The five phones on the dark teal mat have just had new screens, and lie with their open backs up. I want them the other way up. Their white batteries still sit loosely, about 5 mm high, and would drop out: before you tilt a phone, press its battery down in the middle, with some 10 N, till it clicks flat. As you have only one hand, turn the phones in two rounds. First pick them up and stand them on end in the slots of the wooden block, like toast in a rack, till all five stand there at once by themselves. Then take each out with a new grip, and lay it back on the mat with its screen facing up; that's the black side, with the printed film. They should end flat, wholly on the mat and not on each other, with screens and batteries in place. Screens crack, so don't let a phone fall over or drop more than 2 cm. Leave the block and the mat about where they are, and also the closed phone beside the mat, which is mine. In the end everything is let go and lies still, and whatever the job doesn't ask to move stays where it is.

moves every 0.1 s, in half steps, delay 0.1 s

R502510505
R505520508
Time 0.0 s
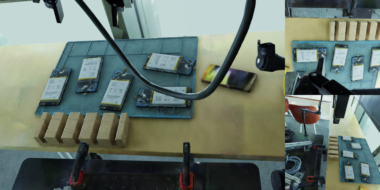C549 R459573358480598504402480508088e448491239

R511546521499502497460
R518570532500502496460
R518566532500502494460
R522576534500502494460
R525578537500500494460
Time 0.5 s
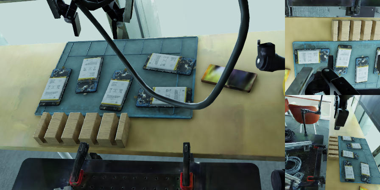C549 R461581361481598503402481510059e448489244

R528584540501500492460
R524566533500498494460
R526570533499498491467
R527574536499498491477
R530582541500498489488
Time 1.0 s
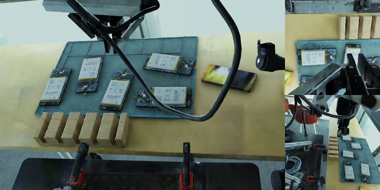C549 R464595367484599503402484512007e449488255

R524568533501496492500
R525572535499496491500
R525574537499496491500
R527580542499498491500
R523564536501496492500
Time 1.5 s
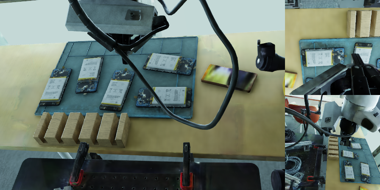C549 R467608372487599502402487514000e451487268

R523568541501496492500
R526570546501496492500
R528578551499496491500
R523564543498496493500
R524570545498496493500
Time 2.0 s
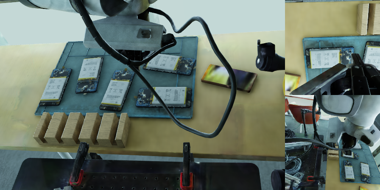C549 R471621377491600502402490515000e452489281

R524574550499496491500
R525582554501496492500
R521566546501496492500
R521570546500498494500
R522574549501498492500
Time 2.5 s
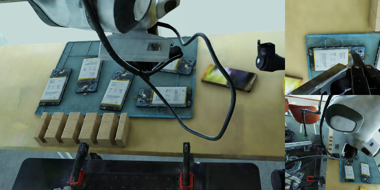C549 R474635382494600501401494516000e454494295

R525582554499498491500
R521566546500498494500
R522570549500498494500
R523570551500500494500
R523570553500500494500
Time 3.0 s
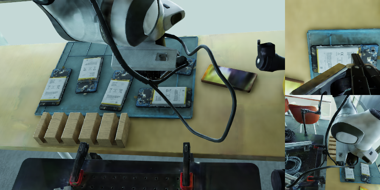C549 R477647387497600500401497516000e456501307

R520560548
R519554546
R519546541
R518538539
R515532533
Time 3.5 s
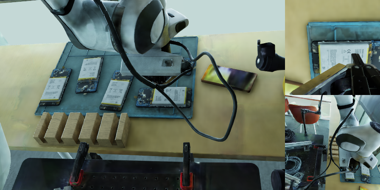C549 R480657393499600499401499516000e457508317

R514526531
R513522528
R510514525
R508514524
R508514524
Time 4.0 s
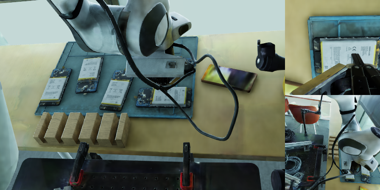C549 R482662395499600498401500516000e458512321

R508516524
R507512522
R506510519
R504504518
R503502516
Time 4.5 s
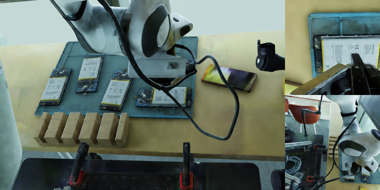C549 R482664396499600498401500516000e458513323

R501500515
R501500513
R502502511
R502502507
R502502505
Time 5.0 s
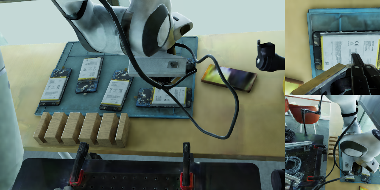C549 R482664398499600500401499516000e459514323

hold
hold
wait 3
R497508497
R494520498
R494530498
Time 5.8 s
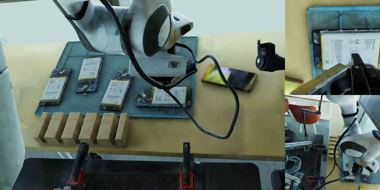C549 R482664399499600500401499516000e459515324

R496540499
R498540499
R501540503
R501536503
R500534504
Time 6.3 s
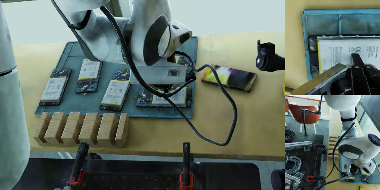C549 R482671398500600500401500516000e459518326

R501528503
R501528503
R501524503
R500524500
R500508500
R500492500
R500474511
R499454521
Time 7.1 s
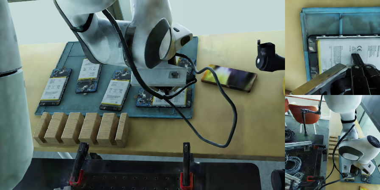C549 R482672399500600500401500516000e460520327

R497450548
R493452566
R491460569
R490474577
R492490585494504498500
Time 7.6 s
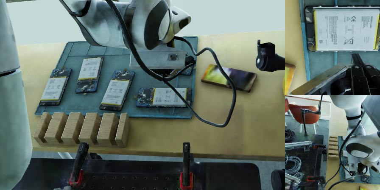C549 R482665409499600502401498515000e459520328

R494502579494504498500
R496510584495504496500
R499512589495504496500
R499510583493504495500
R502516575493504495500
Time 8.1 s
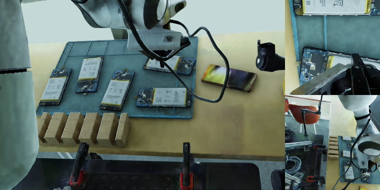C549 R480664424498600502401497515000e459527332

R502522569493504495500
R504532546495502496500
R505538527495502496500
R502540511495502496500
R502538505495504496500
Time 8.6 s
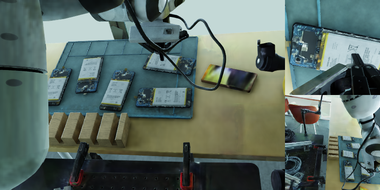C549 R480668434498600502401497515000e459536337

R501536503495504496500
R500534504498504495500
R501534503498504495500
R502532501498504495500
R500532500498502495500
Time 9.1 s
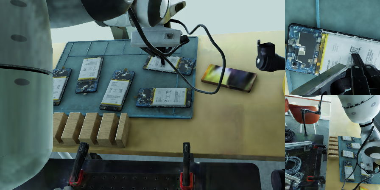C549 R480672434498600501401498515000e459539339

R501532498498502495500
R501512498498502495500
R501494498498502495500
R489474489498502495500
R477456481497502497500
R451450465495502496500
R433448445495504496500
R428454435495504496500
R423464426496504494500
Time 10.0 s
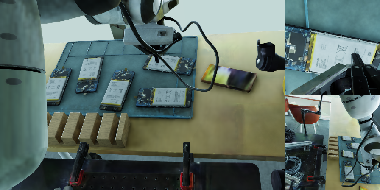C549 R474669434497600501401497514000e457536338

R425474421498504495500
R436480425498504495500
R435482422498504495500
R433480422498504495500
R441478429498504495500
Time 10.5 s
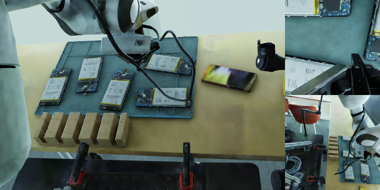C549 R460668425498600500401498514000e450528334

R436478427500504496500
R432478425500504496500
R440478431500504496500
R442488432500504496500
R445494435500504496500
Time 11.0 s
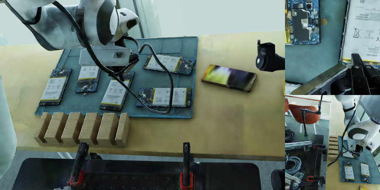C549 R447667416498600500401498514000e444523331

R464506448500504496500
R481514461499504497500
R495516473
R504520482499506497500
R505526487499506497500
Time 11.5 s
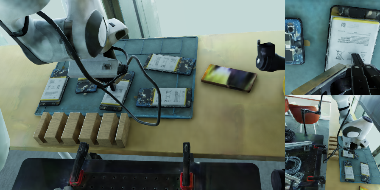C549 R441670410499600500401499514000e441522330

R504532489
R503530491
R502530490
R502524490
R502524490
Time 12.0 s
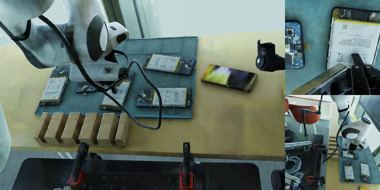C549 R441672410499600500401499514000e441523330

R502508490
R502492490
R485474494
R468456499
R440450505
R416450507
R406456506
R402468506495504496500
R405478507495504496500
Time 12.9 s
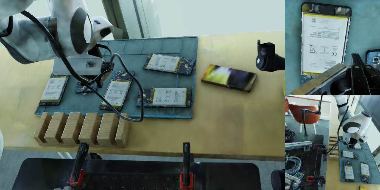C549 R429667413498600502401498514000e437521329

R411486510495504496500
R414492513495504496500
R415500515496504494500
R415504517496504494500
R412504518496504494500
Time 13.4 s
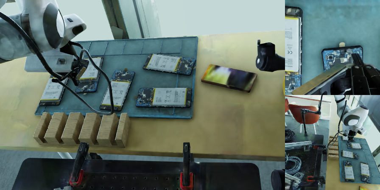C549 R411664416498600501401497514000e429523328

R418504519496504494500
R429504518498504495500
R442502517498504495500
R462502509498504495500
R472506507496504494500
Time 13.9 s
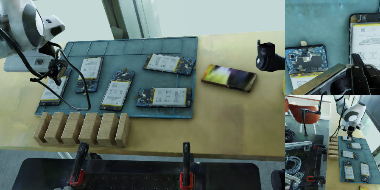C549 R396665419497600502401497514000e423527329

R477508504496504494500
R477508504496504494500
R478508502496504494500
R478506502496504494500
R480506501496504494500
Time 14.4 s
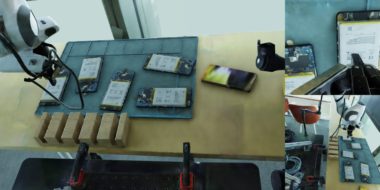C549 R391666421498600501401497515000e421530330

R480506501498504495500
R483504500498504495500
R490502498498502495500
R494500498498502495500
R497500497496504494500
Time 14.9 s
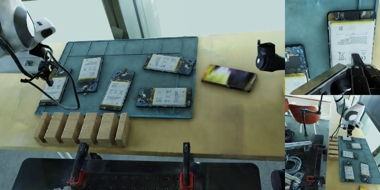C549 R388667421498600501401497515000e420532330

R500498496496504494500
R500498496496504494500
R500498496
hold
hold
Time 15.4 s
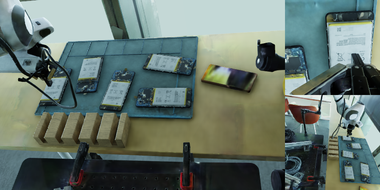C549 R388667421499600500401499516000e419532330

R504502500
R504502501
hold
hold
hold
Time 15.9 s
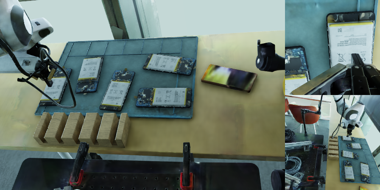C549 R388667421500600500401500516000e419533330

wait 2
R500510500
R502520501
R501530503
R501536503
R500540506
R497540507
R497536509
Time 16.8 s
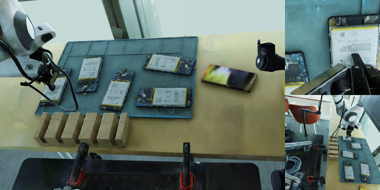C549 R389672420501600498401501516000e418535331

R497534507
R498532506
R498530506
R498512506
R499494504
R509476510
R518456515
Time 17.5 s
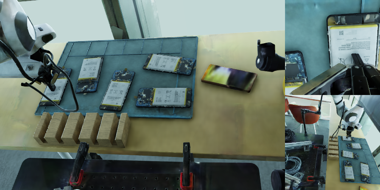C549 R388672421501600498401501516000e418536332

R543452527
R564450535
R565460531
R575472532499496504500
R578482536499494504500
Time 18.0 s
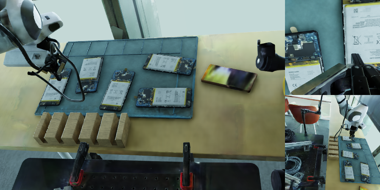C549 R396667427502600500402502519000e421535332

R566488529499494504500
R568492534499494504500
R569496539499494504500
R559500537499494504500
R553512535500494504500
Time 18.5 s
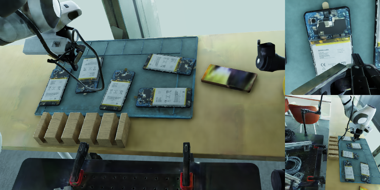C549 R410664433502600500402502519000e427535335

R544522531500494504500
R526532522500492504500
R511538515499492504500
R501538509499494504500
R495538507500494504500
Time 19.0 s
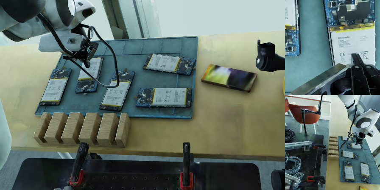C549 R418668437502600500402502518000e430539337

R495538507500494504500
R495538509502494505500
R495536509502494505500
R495534507502496505500
R495532507502496507500
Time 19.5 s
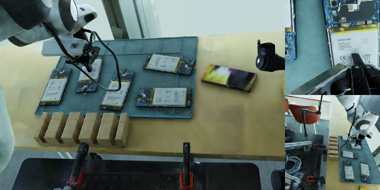C549 R418672437502600499402503518000e430543339

R496532505502496507500
R497512503502496507500
R497494503502496507500
R497488501502496507500
R496484500502496507500
R496472500507494505540
R496460500513494505540
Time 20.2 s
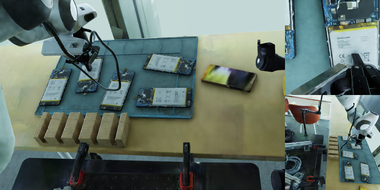C549 R418672438502600500402502518002e430543338

R497454497527492502540
R499452487536490501540
R502458473546488498540
R504462461551488495540
R507472453553490494540
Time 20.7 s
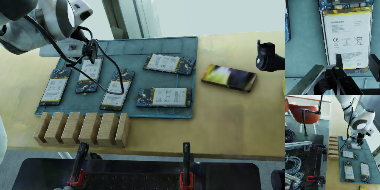C549 R416667442502598520401499514048e428537336

R509478448553492494536
R508494450551494494526
R509502454549494495517
R510504463536496496507
R512510474527498497500
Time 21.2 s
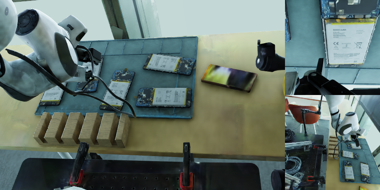C549 R415667438504587550400500508089e419535331

R514510484520500499500
R516508491519500501500
R517510494517502500500
R516508491515502501500
R516508491513504500500
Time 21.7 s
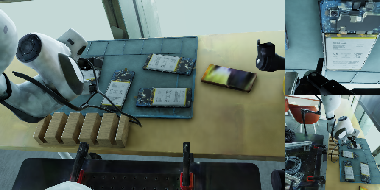C549 R415670436503581559400500505089e414540331

R514508492510504502500
R513504494508504501500
R513500494506504500500
R514494497506504500500
R513492499506504500500
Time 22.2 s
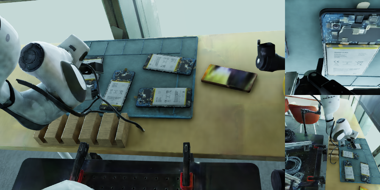C549 R415673435503579561400500505089e412543332

R513492499506504502500
R513492499506504502500
R512494496
R510498495
R507498494
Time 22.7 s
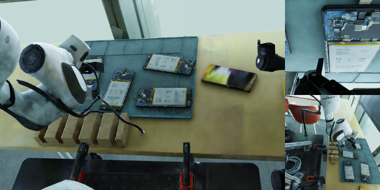C549 R416672436504578563400499507089e412543332

R504498495
hold
hold
hold
hold
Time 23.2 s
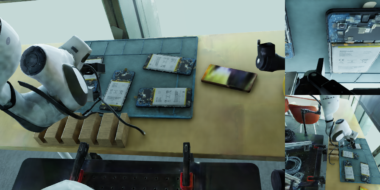C549 R417672435504578563400499507089e412543332

R498504499
R499510502
R499516502
R499522504
R497520503
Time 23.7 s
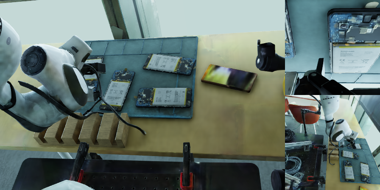C549 R418672435504578563400500507089e412543332

R496518505
R495514509
R494510511
R494510511
R494510511
R494508511
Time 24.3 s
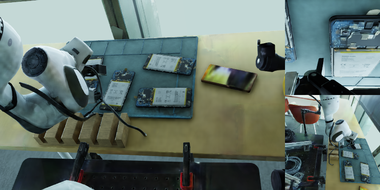C549 R418674435504578562400500507089e412544332

R497506507
R498504506
hold
hold
hold
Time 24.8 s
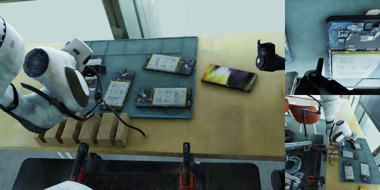C549 R417675436504578563400500507089e412545333

hold
hold
R501498498500500500460
R501498498500500500460
R501498498500500500460
R501500496498500499460
